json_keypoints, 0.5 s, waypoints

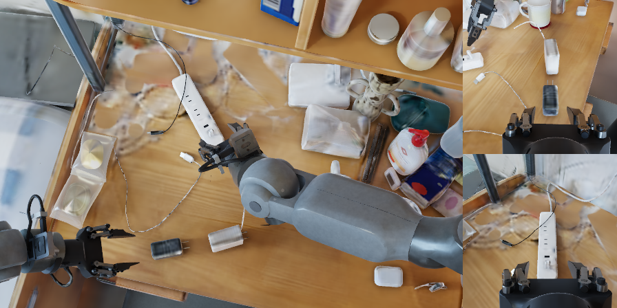R 502 86 97, 46 45 -77, 70 -72 0, 66. L 231 189 92, 29 -64 -71, -91 -41 0, 55. Camera 119 -39 1332, 27 7 -96, 24 -97 0
{"right": {"points": [447.0, 32.8, 189.0, 472.3, 117.1, 96.9, 532.0, 55.6, 96.8]}, "left": {"points": [195.7, 266.3, 176.6, 196.8, 173.8, 91.6, 264.7, 204.7, 91.6]}}

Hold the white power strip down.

{"right": {"points": [447.0, 32.7, 188.8, 472.3, 117.0, 96.8, 531.9, 55.6, 96.7]}, "left": {"points": [194.3, 268.0, 183.2, 195.3, 175.1, 98.4, 264.4, 206.4, 98.8]}}
